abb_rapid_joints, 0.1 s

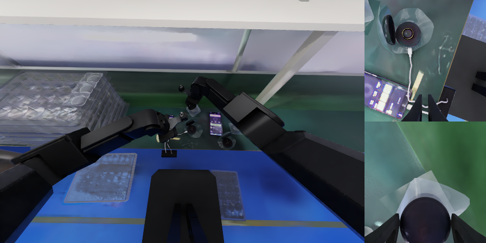R joints -47 6 48 -52 -34 28 79, 632 -39 53, 5 9 -99, 87 -50 0, 56. L joints 27 -36 -59 118 43 -7 -71, 406 57 132, 16 -43 -89, -94 -34 -1, 6. Torso joints 40. Base. Camera 218 26 569, 49 0 -87, 1 -100 1
T_ROB_R: MoveAbsJ [-46.5,6.1,48.1,-52.4,-33.6,28.3,79.1], vmax, fine, tool0;
T_ROB_R: g_MoveTo 56.3;
T_ROB_L: MoveAbsJ [27.0,-36.2,-58.6,118.1,42.6,-6.6,-71.1], vmax, fine, tool0;
T_ROB_L: g_MoveTo 6.3;
Set_torso [40.0];
Set_base [0.0,0.0,0.0];

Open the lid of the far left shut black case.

T_ROB_R: g_MoveTo 87.6;
T_ROB_L: g_MoveTo 6.7;
Set_base [-0.1,0.1,0.0];
